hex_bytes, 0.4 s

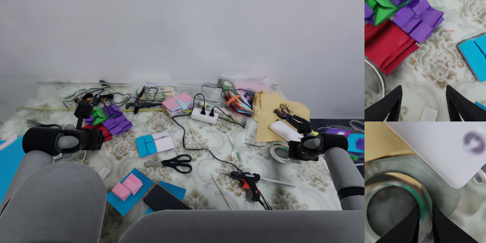R 471 639 440, 9 87 48, 98 0 -18, 14. L -308 509 411, 5 76 65, 100 0 -9, 50. Base. Camera 654, 0 72 70, 100 -1 0

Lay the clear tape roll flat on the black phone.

943799610846815805FFF8008008008008008006C6800800800
